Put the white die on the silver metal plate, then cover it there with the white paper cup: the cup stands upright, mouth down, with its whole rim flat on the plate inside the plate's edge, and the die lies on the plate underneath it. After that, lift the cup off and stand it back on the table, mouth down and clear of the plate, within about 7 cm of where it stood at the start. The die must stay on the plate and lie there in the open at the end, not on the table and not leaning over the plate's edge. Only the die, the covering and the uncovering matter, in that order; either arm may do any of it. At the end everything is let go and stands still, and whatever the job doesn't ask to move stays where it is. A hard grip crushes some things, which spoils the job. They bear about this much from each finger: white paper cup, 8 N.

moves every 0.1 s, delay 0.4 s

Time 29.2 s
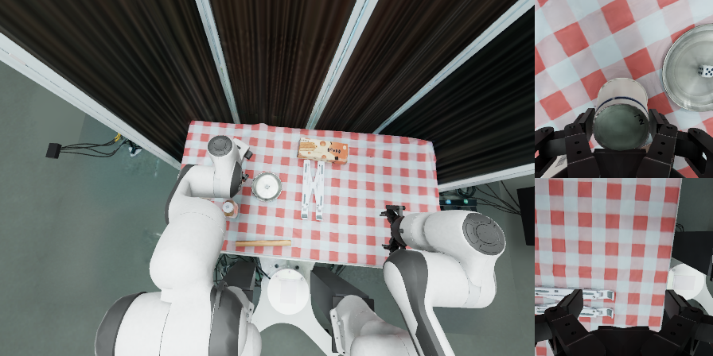C577 R594686254500600501498501400085e591602135 L469736308500600499585499448055e467603215

L497507503
L498508503
L499509502
L499508502
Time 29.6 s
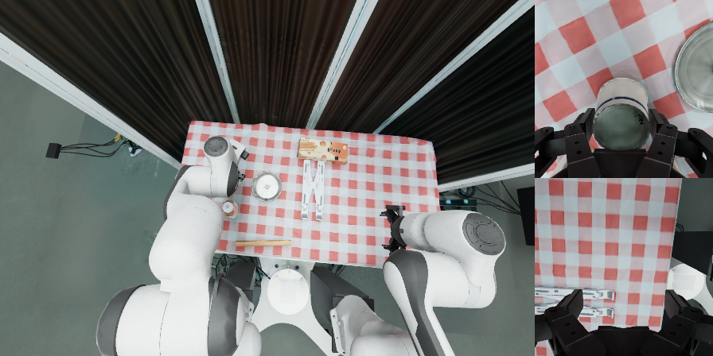C577 R594686254500600501498501400085e591602135 L465739309500600499585499448055e466605217

L499506502
L499504501
L499502501
L499501501
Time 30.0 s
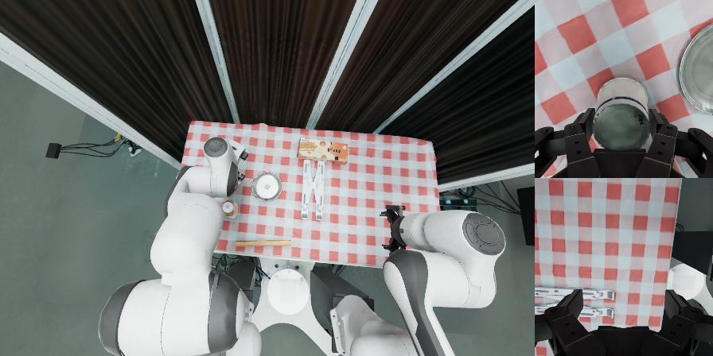C577 R594686254500600501498501400085e591602135 L465742310500600499585499448055e465606219

L499501501
L499501501
hold
hold
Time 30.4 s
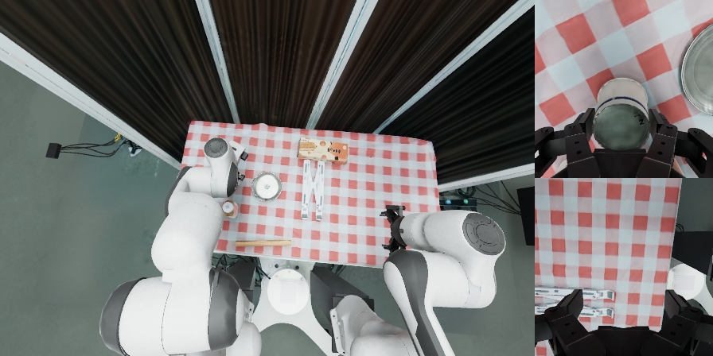C577 R594686254500600501498501400085e591602135 L465743310500600499585499448055e465606220

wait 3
L500500501500500500530
L500500500500500500530
L500492500500500500527
L500484500500500500518
L500472499500500500510
L500466498
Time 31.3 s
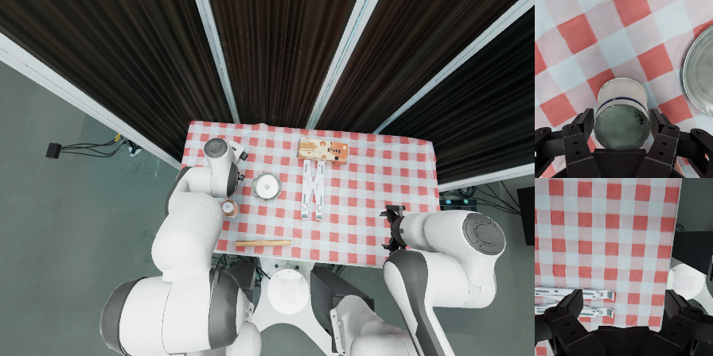C577 R594686254500600501498501400085e591602135 L464743310500600500585500448063e465606220

L501464498
L501463498
L501468499
L500473498
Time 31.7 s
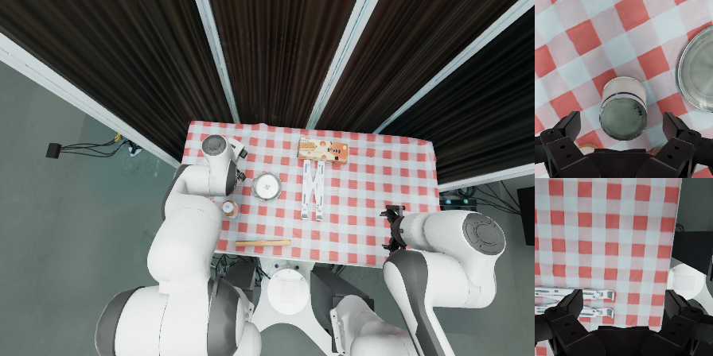C577 R594686254500600501498501400085e591602135 L464736310500600500585500448085e466604216

L500487498
L500496498
hold
hold
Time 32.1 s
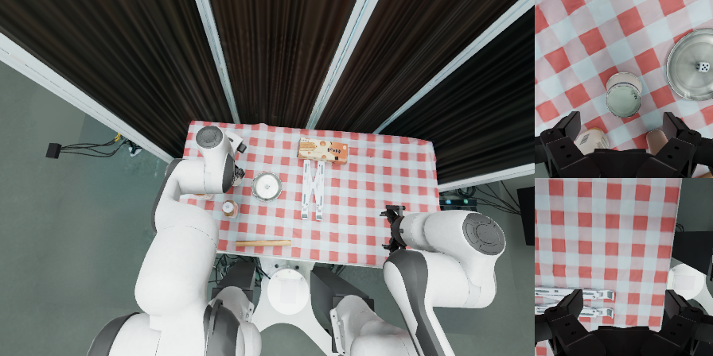C577 R594686254500600501498501400085e591602135 L464720310500600500585500448085e466600208

hold
hold
hold
hold
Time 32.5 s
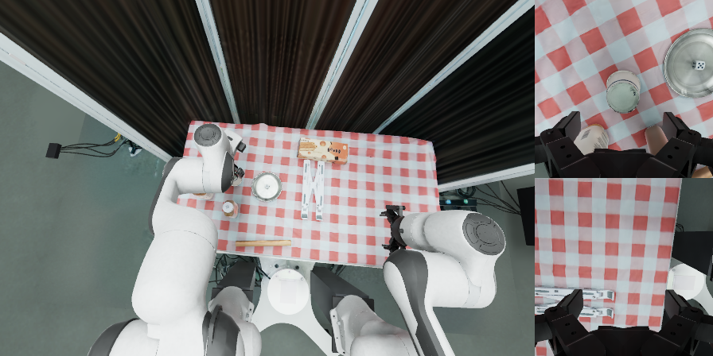C577 R594686254500600501498501400085e591602135 L464720310500600500585500448085e466599206

hold
hold
hold
hold
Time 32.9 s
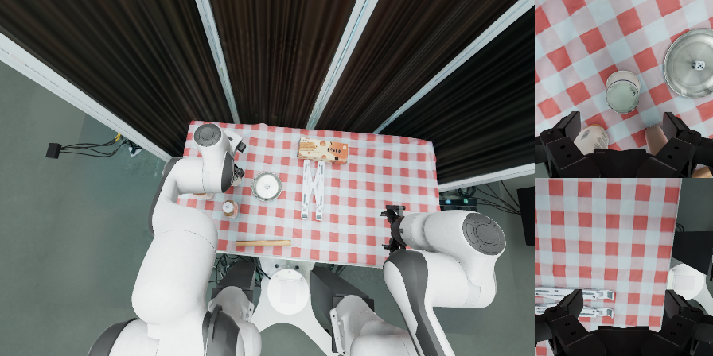C577 R594686254500600501498501400085e591602135 L464720310500600500585500448085e466599206

hold
hold
hold
hold
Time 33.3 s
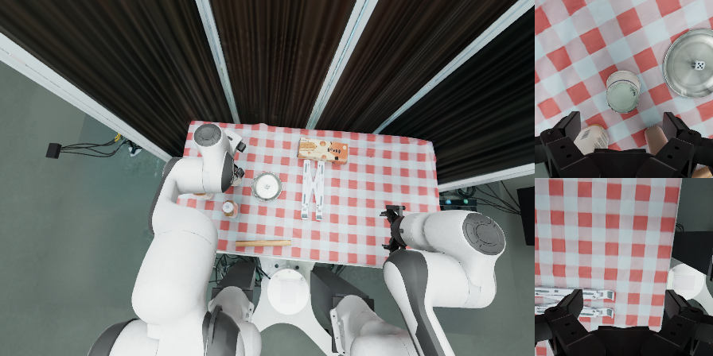C577 R594686254500600501498501400085e591602135 L464719310500600500585500448085e466599206

done
